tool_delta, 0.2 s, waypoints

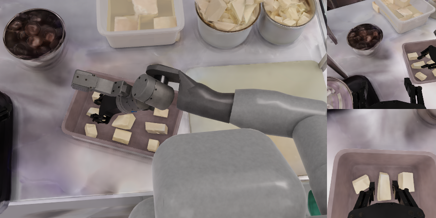R -179 993 434, -62 77 18, 20 -7 98, 34. L -380 818 372, 27 57 77, 95 -1 -32, 72. Camera 1051, 0 92 40, 100 0 0

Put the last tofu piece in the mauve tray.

R502508455500501500503
